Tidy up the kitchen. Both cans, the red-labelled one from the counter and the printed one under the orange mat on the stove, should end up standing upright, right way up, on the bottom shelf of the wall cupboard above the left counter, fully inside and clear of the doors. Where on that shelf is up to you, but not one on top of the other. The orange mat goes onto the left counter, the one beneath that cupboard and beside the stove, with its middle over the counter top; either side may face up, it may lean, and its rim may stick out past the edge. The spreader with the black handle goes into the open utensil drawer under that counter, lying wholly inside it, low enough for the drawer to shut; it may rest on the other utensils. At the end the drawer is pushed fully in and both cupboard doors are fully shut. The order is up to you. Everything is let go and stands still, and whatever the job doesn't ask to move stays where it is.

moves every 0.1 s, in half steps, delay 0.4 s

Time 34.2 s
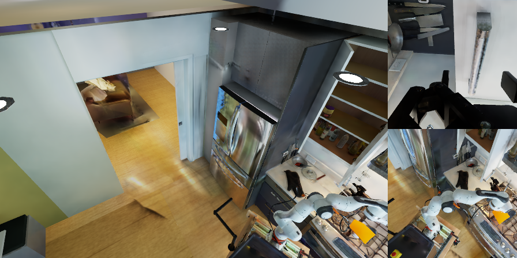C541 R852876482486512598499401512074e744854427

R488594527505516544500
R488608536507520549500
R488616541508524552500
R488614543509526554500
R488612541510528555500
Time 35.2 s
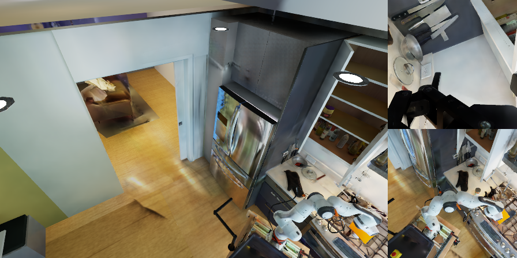C541 R851911480497505600544410506089e747856428

R471608540510534557500
R469608539508536556500
R465608539507536558500
R463608538507536558500
R459608539507538558500
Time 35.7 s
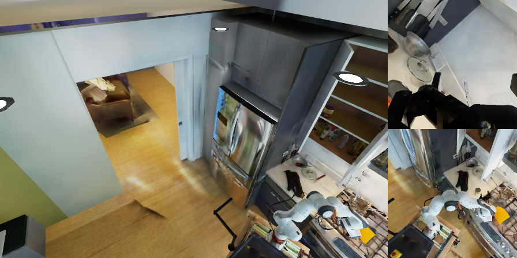C541 R848935484513501599571430491089e748858432

R455608537507538558500
R451608537507538558500
R447606535507538558500
R450598534507536553500
R450590533506534551500
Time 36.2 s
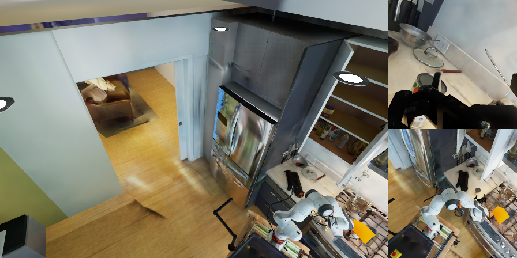C541 R842958489534504594586457471089e748860436

R456576529505530544500
R461564524503526538500
R467546520501518531500
R473532516502514525500
R479516513501510518500
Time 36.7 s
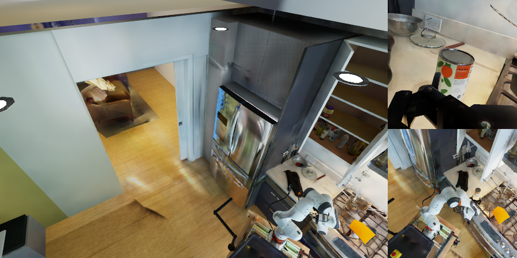C541 R835978494552513585586486450089e748862441

R484508512501506513500
R484502512500504511500
R484500512500502511500
R484500512498502510500
R484500512499502508500
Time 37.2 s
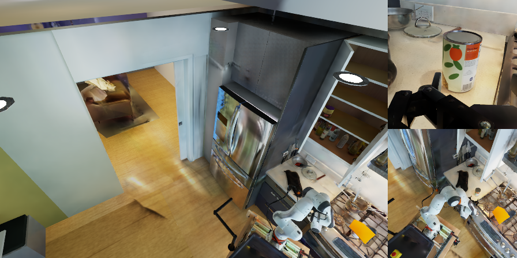C541 R832986495557518580581497442089e748863444

R485496513499502506500
R489490510
R491488505
R496490498
R500492496
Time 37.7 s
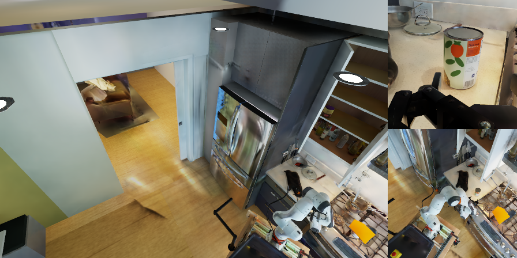C541 R831987496557520579581500441089e748863444

R500498496
hold
R502502496
R503502497
R503502499
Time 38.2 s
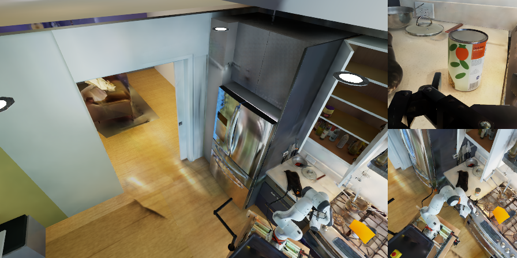C541 R830985497557521579581501441089e746861444

R503502499
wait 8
R512506516
R522510529
R538518552
R551528571
R557534583
R562534587
R559530583
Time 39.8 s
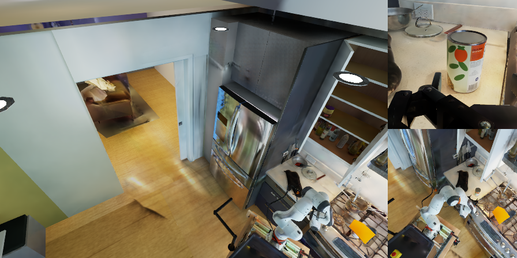C541 R831985497558521579581501441089e746861444

R557524578
R551520567
R546518558e519534515
R538516548e518528508
R534516541
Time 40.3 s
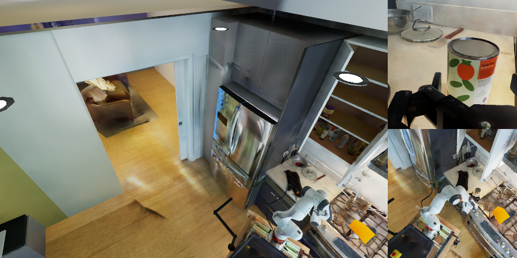C541 R840987511558519579581500441089e750868449

R526514525
R519514515
R512512508
R509512504
R509510504
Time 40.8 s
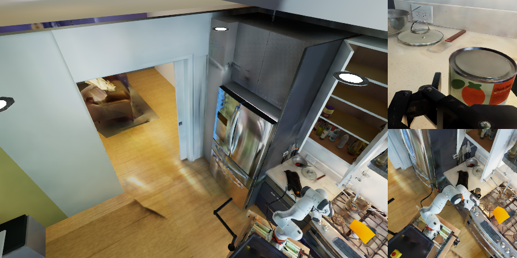C541 R846988520557519580581499442089e752872452

R509510504
R506508505
R505506504
R501504503
hold
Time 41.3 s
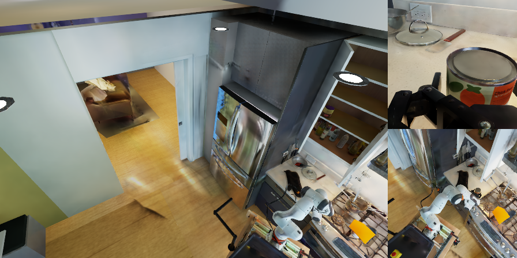C541 R847989521557520579581500441089e753873452

hold
hold
hold
R498498499500500500460
R498498499500500500460
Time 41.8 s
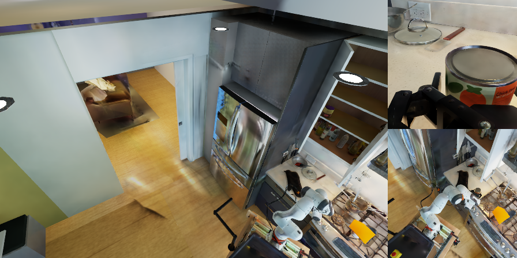C541 R848990522558521579581501441089e753874452

R498498499500500500460
R498498499500500500460
R498498499500500500460
R498498499500500500460
hold
hold
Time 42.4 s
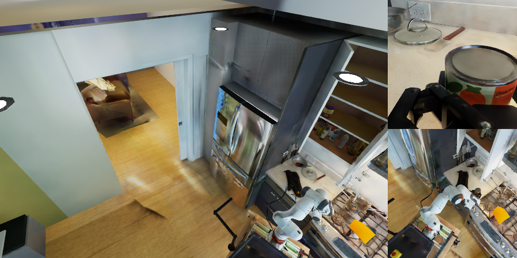C541 R848990522558521579581501441077e753874452

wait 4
R495480496
R493464490
R484436493
R474408495500498500490
R460388517501494498490
R447378540503490499490
R428374573503486497490
R413374597503482499490
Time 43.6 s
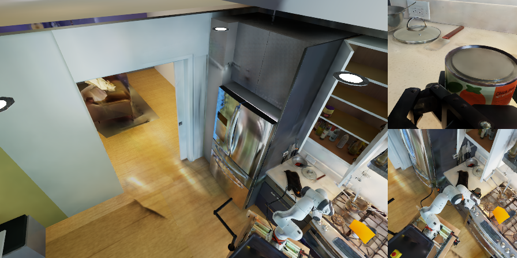C541 R848990521558522578580501440077e753874452

R404374613503480499490
R404370617503480499490
R414358610503482497490
R426348603503484497490
R446334592503486497490
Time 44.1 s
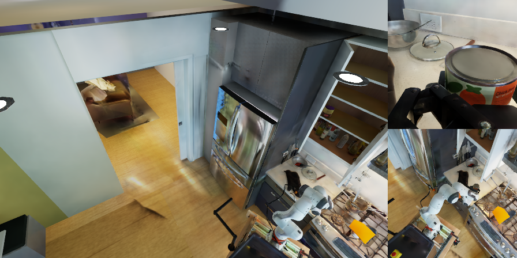C541 R840973531555523581583501444077e743862450

R462322586503486497490
R479312576502488495490
R491306570502488495490
R502302560502490495490
R509302554503490497490
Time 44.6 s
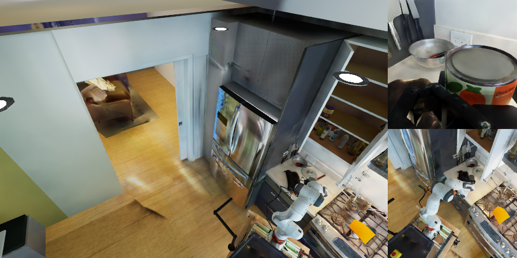C541 R824951552546523586588502452077e731854449

R518302548503492497490
R524302544503492497490
R528304541502494496490
R530304542502494496490
R535304540
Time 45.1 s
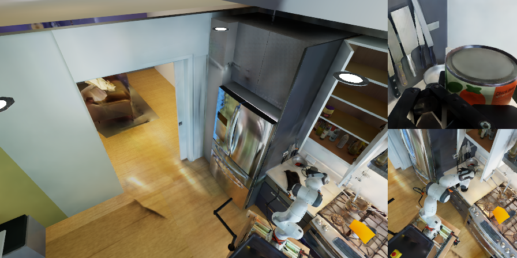C541 R822919563541523588590502457077e723848444

R538306537
R553310528503502497490
R565316522503506497490
R576336516504510500490
R586356512503514499490
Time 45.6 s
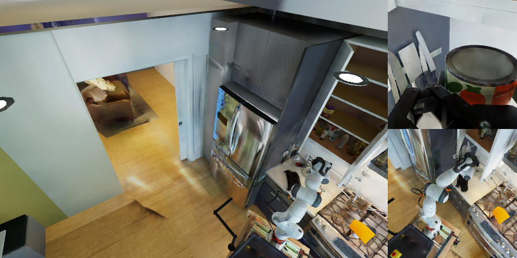C541 R827886569539523589592501460077e720846442

R585388510503514499490
R580412512502514496490
R565436516502510496490
R551450518502508496490
R532464521
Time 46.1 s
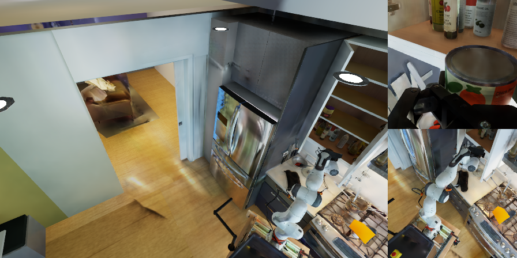C541 R838856568543522587589502455077e722847444

R519474522
R508478521
R504480520
R503480517
R504482515
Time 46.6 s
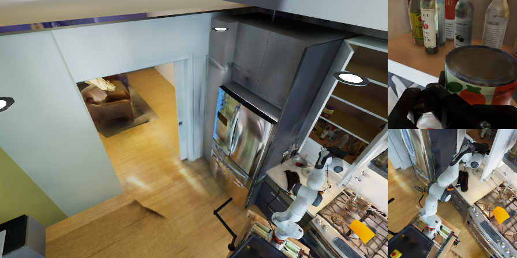C541 R847847567549522584586503449077e726850447

R505486513
R504492511
R504498506
hold
hold
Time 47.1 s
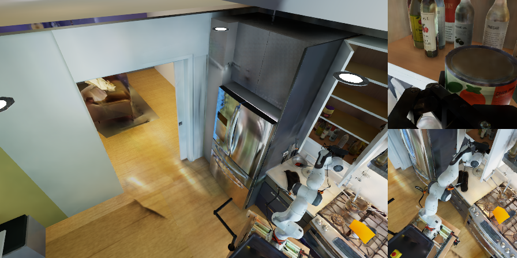C541 R848845569549521584586502449077e727851449

hold
R496500498
R496500498
R496500498
R513502506
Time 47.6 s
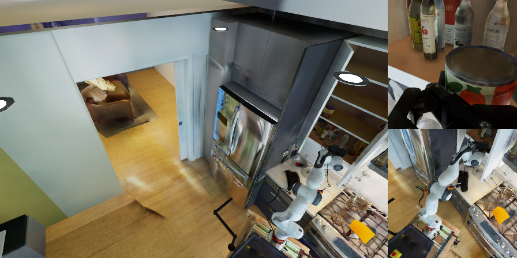C541 R849845570550521584586501449077e728853450

R528504515499502502490
R555506529499504502490
R578510541500506500490
R584514553501508498490
R583516559501508498490
R568516563502506496490
R556514562503504497490
R538512552504502495490
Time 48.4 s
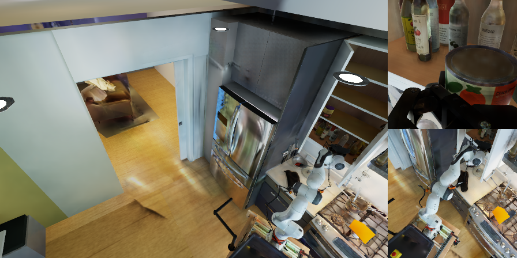C541 R855845572551522583585501447077e732858454

R527512538504502495490
R520510524
R515508511
R512504503
R512504497
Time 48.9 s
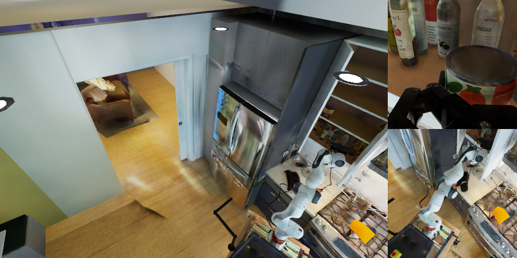C541 R865850580554524581583501444077e743874465

R514504493
R513504490
R513504490
R513504490
R512504492
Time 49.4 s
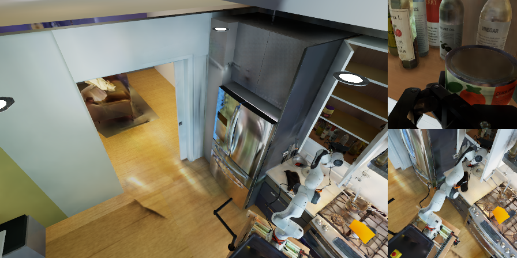C541 R866852585555521581583500444077e746882468

R509504495
R503504497
hold
R498504504
R498504504
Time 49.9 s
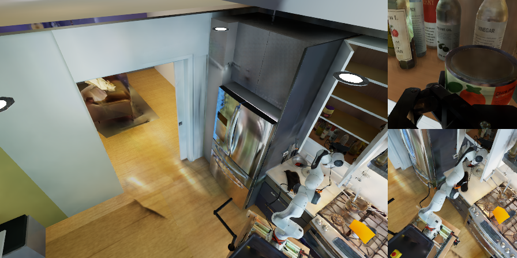C541 R867852584555521581582501443077e747882468

R498504504
R499504502
R499504502
R499504502
R499504502
R499504502
R499504502
R499504502
R499504502
R499504502
R499504502
R499504502
R499504502
R499504502500498500514
R499504502500498500512
R499504502500500500512
R500500500500500500507
R502496496
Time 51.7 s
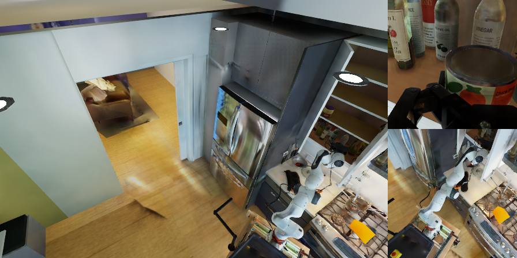C541 R868852583555521581582501443077e748883468

R500492496
R500492496
R500492496
R500492496
R502494496
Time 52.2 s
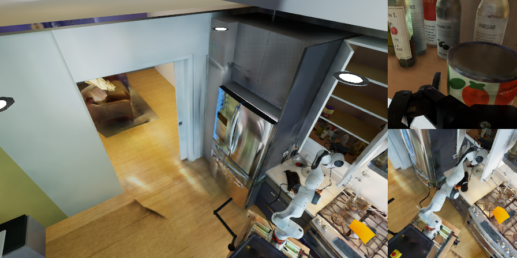C541 R867853584554522581583501444089e748883468

R502496496
R493500486
R485506476
R473516462
R461526450494502504500
R454542447490502507500
R450554445487502510500
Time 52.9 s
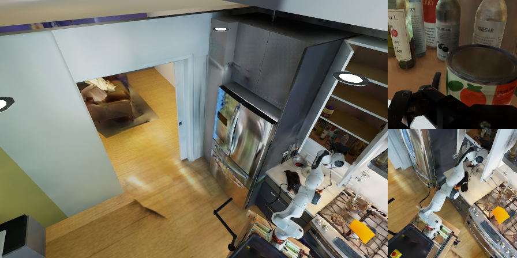C541 R868852583555520581583501444089e747882467

R453566448484502511500
R457572448484502511500
R466564454487502510500
R472556459488504508500
R479538469490504507500
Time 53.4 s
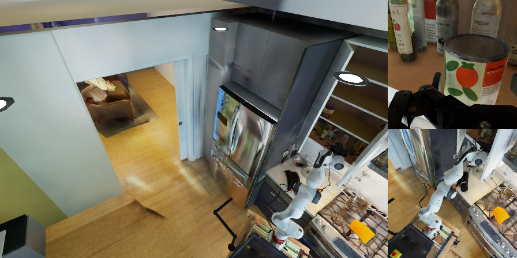C541 R864854577554521582583501445089e740868462

R485526476494504504500
R489518480495504502500
R495514482
R497512483
R498512484
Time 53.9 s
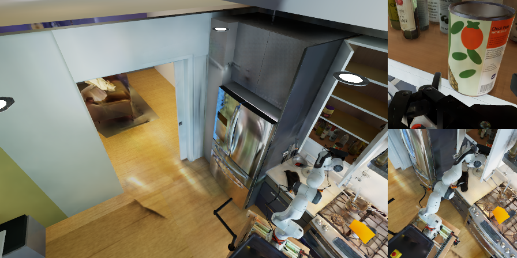C541 R860862573552528580584501445089e734860457

R499510487
R500506491
R501502494
hold
hold
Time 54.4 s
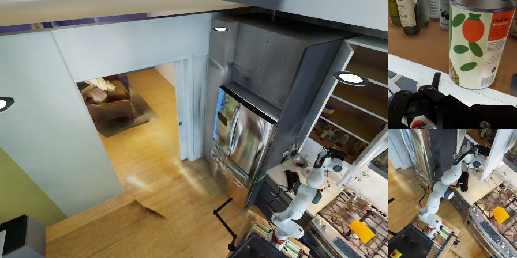C541 R858863572553529580583501444089e733859456

hold
hold
hold
hold
hold
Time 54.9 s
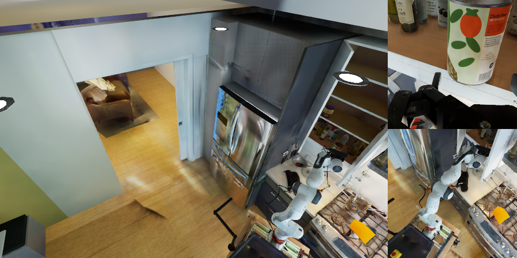C541 R858864570554530579583500444089e732858455

hold
hold
hold
hold
hold
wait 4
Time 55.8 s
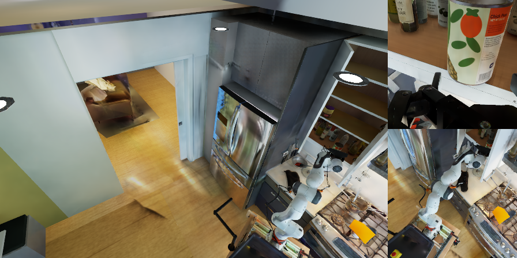C541 R858864570554530579583500444089e732858456

R505500504500500500460
R508500508500500500460
R510500511500500500460
R512498512503500499469
R516496523503500499478
R518496532503498499487
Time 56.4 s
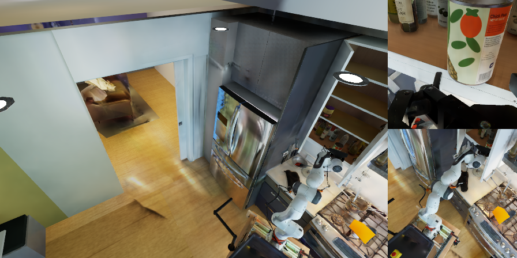C541 R858864570554530579583501444082e732858456

R522494543
R525496553
R526496560
R525496566
R526496569
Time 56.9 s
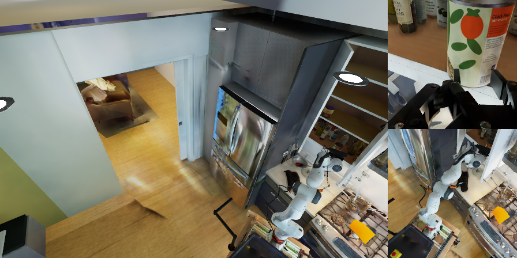C541 R859864572554530579582501443045e734860457

R526496569
R525496562
R522496554
R515494540
R510494526
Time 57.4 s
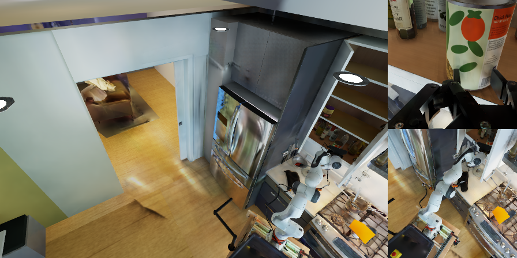C541 R863864581554531578582501443045e739869464

R507494514
R506494507
R504494502
R504494502
R502494501
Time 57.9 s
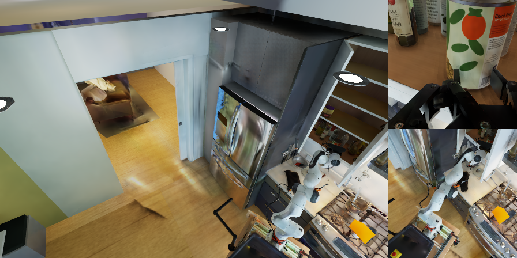C541 R865865588555530578582501443045e745882469

R502494501
R500494500
R500496500
hold
hold
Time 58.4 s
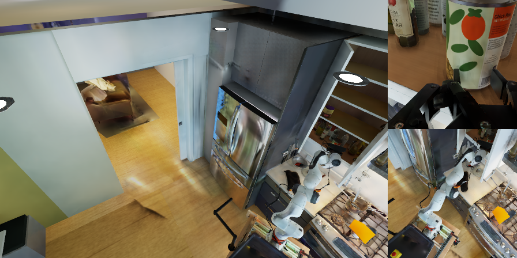C541 R866865588553530579583501444045e747885470

hold
hold
hold
R491500485499502502525
R482498472499502502525
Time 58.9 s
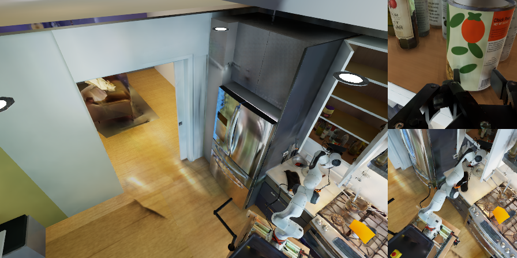C541 R866864588553529579583501444045e747886470

R464494449500500500523
R444490429498498499514
R415500420497494503505
R393512417494490504500
R370538429489484504500
R359560439485480504500
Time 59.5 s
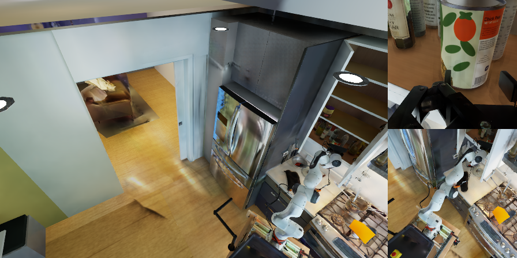C541 R867863586555528579582501443065e746882469

R347582456481474503500
R343596465479470502500
R350606464478470499500
R357608458479470497500
R373616437477472492500
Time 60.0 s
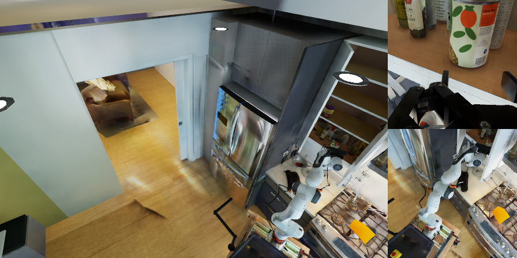C541 R855863575549530582586500448071e732860457

R385622420477474488500
R402628400478478481500
R415632386477480477500
R431630375479484473500
R442628369478488471500
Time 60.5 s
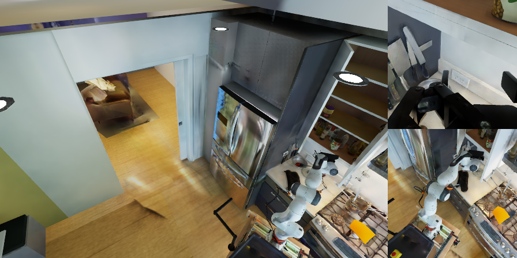C541 R837880570537539584592493462071e723849448

R449624368479492469500
R456622369479494469500
R461622367477496468500
R466622365478496466500
R470618362478496466500
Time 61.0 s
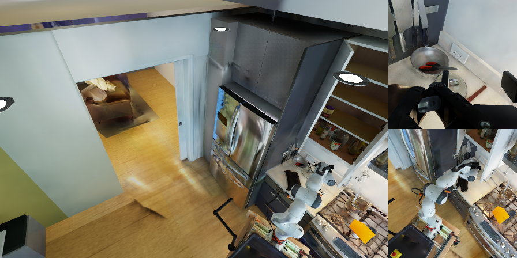C541 R831901554536544582593478471071e718845440

R470614362478496466500
R472606362478496466500
R474600361481498465500
R476592358481498465500
R478588357481498463500
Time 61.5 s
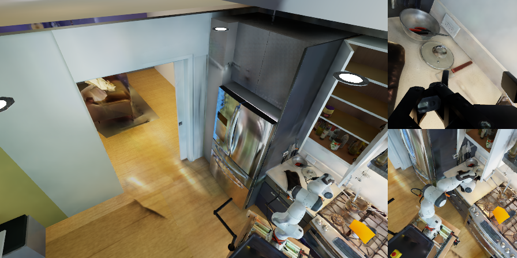C541 R831924532543546578588458475071e717843435

R482580354481500463500
R483576352481502463500
R487570352481504463500
R489568353481504463500
R494562353481506463500
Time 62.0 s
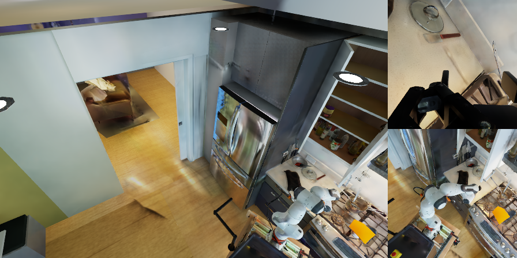C541 R835944504555544571575437481071e719842431

R498562352481508463500
R502556352481510465500
R506552354481510465500
R508548355481510465500
R512548356481510465500
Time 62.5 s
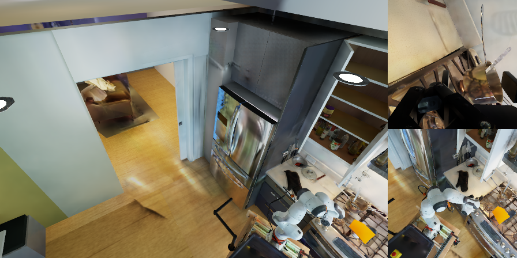C541 R839955476567535565558420484071e722843427

R512548356481512465500
R513550359481512465500
R518552366482512466500
R527552370482512468500
R543552388483514470500
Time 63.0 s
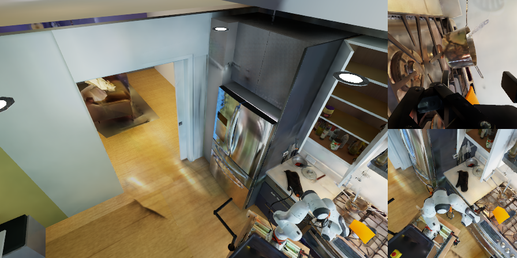C541 R846959449578524558538408488071e729845424

R558552403483514470500
R564548435485512476500
R565548457486512478500e574570496
R554542478489508486500e553554493
R540534489491508490500
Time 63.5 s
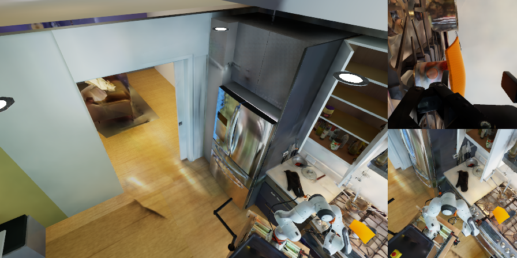C541 R853964419587508549513401492071e745855422

R521526496492506492500
R506518501494506495500
R497516503495504498500
R492514503496504498500
R489514504496504500500
